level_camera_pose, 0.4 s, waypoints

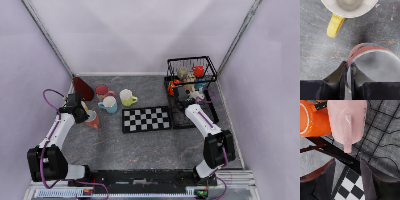R 188 838 515, 32 70 63, 46 46 -76, 43. L -398 871 409, -26 88 41, 83 -1 55, 7. Camera 981, 0 85 53, 100 0 0
R547709379532570563546546424043 L400718352474588541583499555007

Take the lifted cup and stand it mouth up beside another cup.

R548712381533570563546546424042 L400718352474587542583498556000
